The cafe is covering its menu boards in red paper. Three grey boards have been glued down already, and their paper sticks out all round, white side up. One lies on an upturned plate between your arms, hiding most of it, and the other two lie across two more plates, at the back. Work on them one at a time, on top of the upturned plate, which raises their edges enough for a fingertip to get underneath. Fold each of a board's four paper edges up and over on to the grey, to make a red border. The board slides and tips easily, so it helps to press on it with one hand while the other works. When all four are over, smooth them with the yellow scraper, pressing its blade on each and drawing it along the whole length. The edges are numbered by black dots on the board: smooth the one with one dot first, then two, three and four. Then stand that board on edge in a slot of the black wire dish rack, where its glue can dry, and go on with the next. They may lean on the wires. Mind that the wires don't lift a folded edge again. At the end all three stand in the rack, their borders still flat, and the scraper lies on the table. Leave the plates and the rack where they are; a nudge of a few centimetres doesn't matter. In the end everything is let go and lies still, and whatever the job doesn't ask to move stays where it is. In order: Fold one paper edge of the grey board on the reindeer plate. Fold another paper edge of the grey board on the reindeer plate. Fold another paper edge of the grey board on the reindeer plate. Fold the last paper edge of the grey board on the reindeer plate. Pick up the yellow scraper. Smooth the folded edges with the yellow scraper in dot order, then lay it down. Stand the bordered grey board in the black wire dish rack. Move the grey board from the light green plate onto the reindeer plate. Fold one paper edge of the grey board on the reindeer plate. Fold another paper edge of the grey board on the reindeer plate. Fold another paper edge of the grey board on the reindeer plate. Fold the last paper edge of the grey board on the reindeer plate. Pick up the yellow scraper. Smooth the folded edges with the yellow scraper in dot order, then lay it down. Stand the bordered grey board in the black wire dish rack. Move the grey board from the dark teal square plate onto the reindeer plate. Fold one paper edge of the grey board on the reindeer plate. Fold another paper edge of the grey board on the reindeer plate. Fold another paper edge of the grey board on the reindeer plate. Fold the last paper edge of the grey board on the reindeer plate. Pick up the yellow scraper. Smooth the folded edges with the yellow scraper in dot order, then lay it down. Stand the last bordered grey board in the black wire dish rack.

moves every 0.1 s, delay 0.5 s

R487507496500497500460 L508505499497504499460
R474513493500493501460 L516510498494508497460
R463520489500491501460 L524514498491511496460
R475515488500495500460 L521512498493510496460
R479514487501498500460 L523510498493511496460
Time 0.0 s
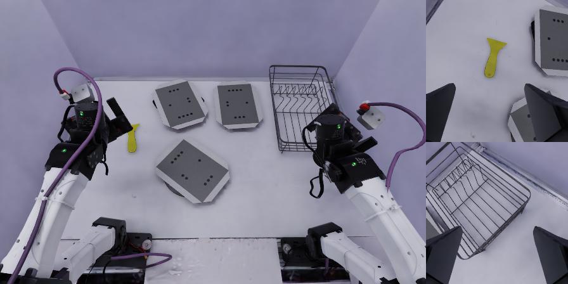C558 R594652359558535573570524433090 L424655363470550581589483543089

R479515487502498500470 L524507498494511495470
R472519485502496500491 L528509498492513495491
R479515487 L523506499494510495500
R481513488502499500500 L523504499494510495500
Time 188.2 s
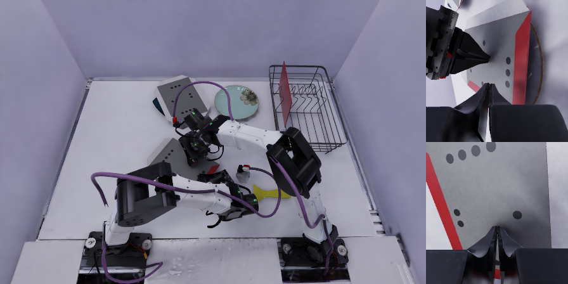C558 R482706359450586510565531569000 L493697344475542587548583473000

R531545473490499481500 L498490495498503496500
R531545473490499481500 L500492496498503497500
R532545473490499481500 L501492496499503499500
R531545473490499481500 L501492497500503499500
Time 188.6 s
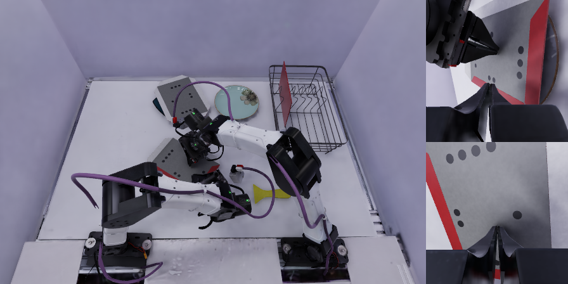C558 R482706359450586510565531569000 L489695342477544587549582472000

R532545473490499481500 L501492497
R531545473490499481500 L501492497
R532545473490499481500 L502492498
R531545473490499481500 L501495499
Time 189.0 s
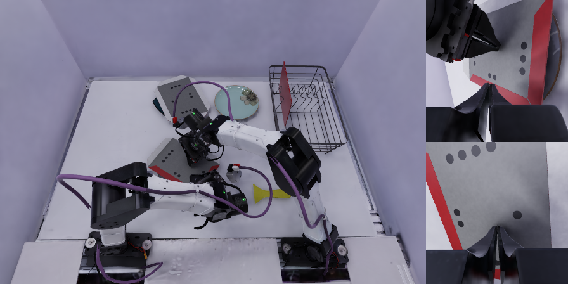C558 R482706359450586510565531569000 L488695342479546586552580470000

R531545473490499481500
R532545473490499481500
R531545473490499481500 L486501495496501494500
R531545473490499481500 L473501489493502487500
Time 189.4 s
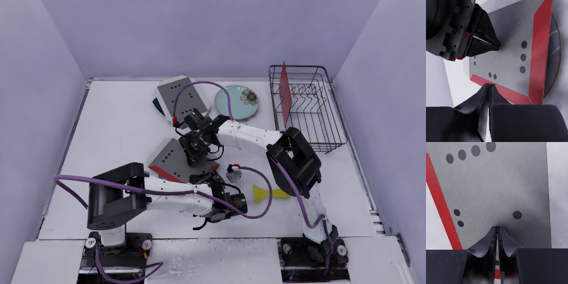C558 R482706359450586510565531569000 L488693341481546587553579470000

R531545473490499481500 L474500490493502487500
R531545473490499481500 L479498492491502483500
R532545473490499481500 L484502495489502481500
R532545474490499481500 L477508497486503480500
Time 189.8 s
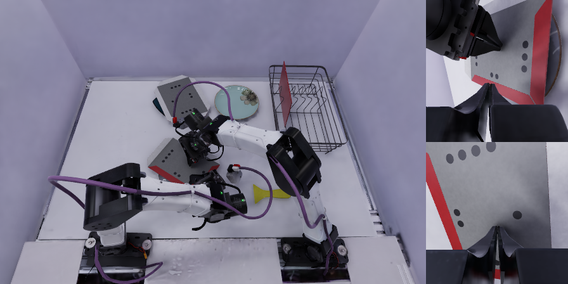C558 R482706359450586510565531569000 L488693341481546587552580469000

R531545473490499481500 L477505502485503478500
R531545473490499481500 L485503509485503477500
R531545473490499481500 L492504513485505478500
R532545473490499481500 L495506518484507479500
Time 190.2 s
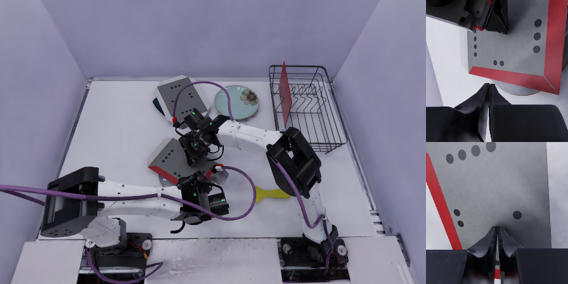C558 R482706359450586510565531569000 L478692337492555583562568461000

R531545473490499481500 L498506521484509478500
R532545473490499481500 L500505526484510477500
R531545473490499481500 L503503529484512476500
R531545473490499481500 L505502533485514475500
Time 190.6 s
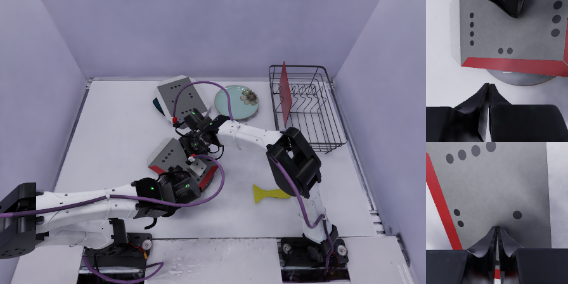C558 R482706359450586510565531569000 L467691339505565576577546456000

R531545473490499481500 L506499537486515474500
R532545473490499481500 L508492542488515473500
R532545473490499481500 L508485548491515471500
R532545473490499481500 L512483539496514476500
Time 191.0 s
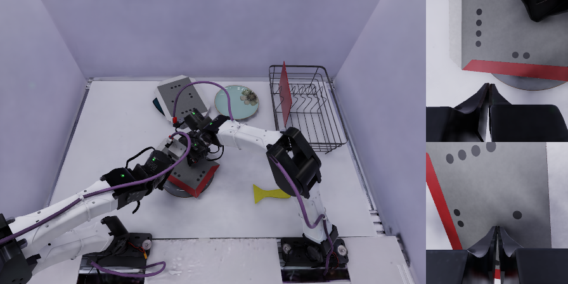C558 R482706359450586510565531569000 L459693346516573566586523454000

R531545473490499481500 L509485537496514477500
R532545473490499481500 L505487536494513477500
R532545473490499481500 L503488532495511480500
R531545473490499481500 L496492533492509479500
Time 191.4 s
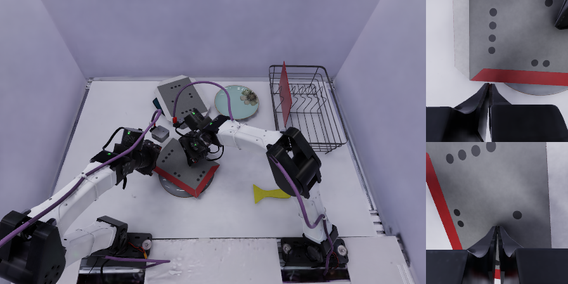C558 R482706359450586510565531569000 L453697356532580551587496451000

R531545473490499481500 L496493529489511477500
R532545473490499481500 L497500529489510478500
R531545473490499481500 L496509524491508481500
R532545473490499481500 L504519506494507485500
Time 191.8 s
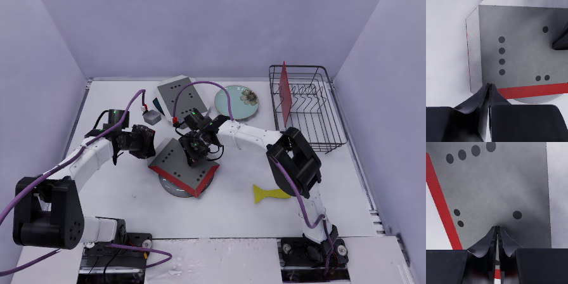C558 R482706359450586510565531569000 L451695366547576544582480447000

R532545473490499481500 L509519501497506488500
R531545473490499481500 L509518502500504491500
R531545473490499481500 L507512504501502492500
R531545473490499481500 L506514503501502493500
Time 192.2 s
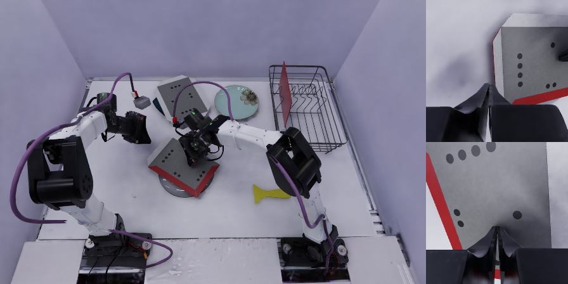C558 R482706359450586510565531569000 L445697378561572534575462446000

R532545473490499481500 L506514504500502493500
R532545474490499481500 L506515503500502493500
R531545473490499481500 L506515502500501493500
R532545473490499481500 L506513501500501493500
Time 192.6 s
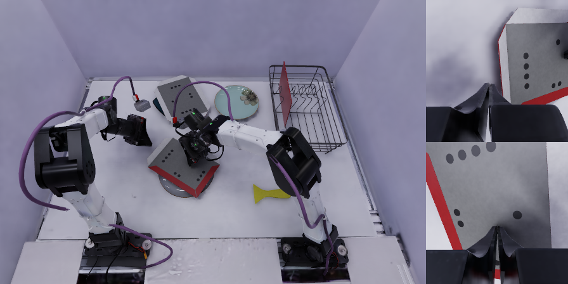C558 R482706359450586510565531569000 L446703377565570529572457445000

R531545473490499481500 L506511502500501493500
R532545473490499481500 L506511503500501493500
R531545473490499481500 L506511502500501493500
R532545473490499481500 L506509501499501493500
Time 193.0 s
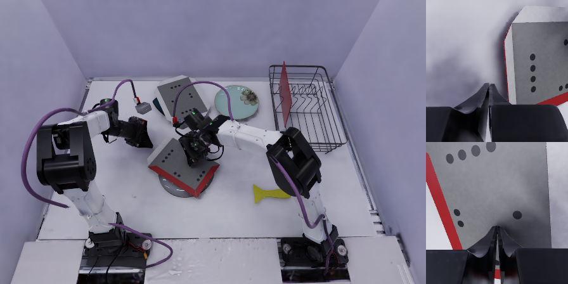C558 R482706359450586510565531569000 L446706378565570529571457444000

R531545473490499481500 L506505501499501493500
R532545473490499481500 L506503501500501493500
R532545473490499481500 L506502501500501493500
R532545473490499481500 L506502501500501493500
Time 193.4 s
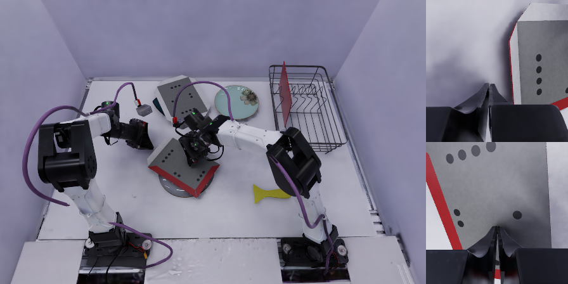C558 R482706359450586510565531569000 L446709378565570530571458444000

R531545473490499481500 L505502500499501493500
R531545473490499481500 L503501500499501495500
R531545473490499481500 L502499500500500497500
R532545473490499481500 L501498501
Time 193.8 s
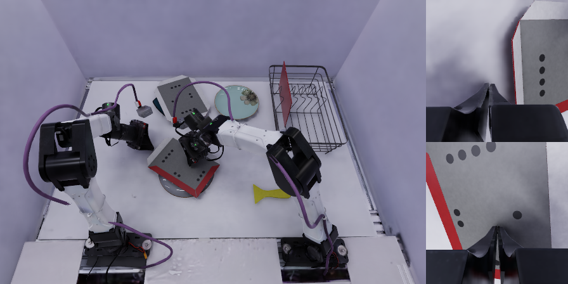C558 R482706359450586510565531569000 L446710378565570530571458444000

R532545473490499481500 L500498501
R531545473490499481500 L500498501
R531545473490499481500
R532545473490499481500
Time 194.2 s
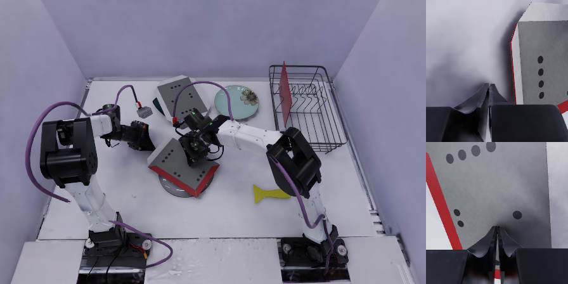C558 R482706359450586510565531569000 L447711378569567528568453444000

R532545473490499481500 L502500496498501500500
R531545473490499481500 L504500492496502500500
R531545473490499481500 L508499489495502499500
R531545473490499481500 L512498486494503498500
